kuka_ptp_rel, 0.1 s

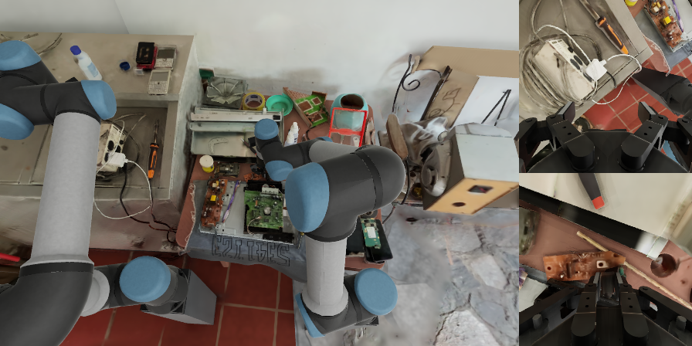R joints -160 -66 115 -139 -92 -2, 455 -8 26, 1 -3 -100, 38 -92 3, 18. L joints -170 -107 101 -83 -90 52, 332 504 378, -1 0 -100, -67 -74 1, 85. Camera -135 -11 1067, 49 3 -87, 5 -100 0

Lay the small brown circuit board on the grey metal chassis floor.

R: PTP_REL {A1 -0.31, A2 -0.87, A3 -0.24, A4 1.13, A5 0.76, A6 1.21}
R: GRIP(0.2)
